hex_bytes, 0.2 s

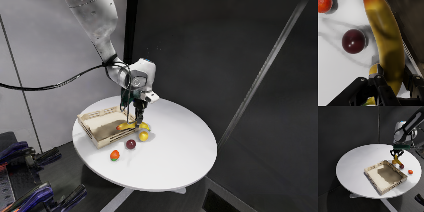R -44 417 577, -2 100 -1, -24 1 97, 32. Camera 532, 9 44 89, 98 -20 0

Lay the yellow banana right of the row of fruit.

6845C681F80D80A75DFFF
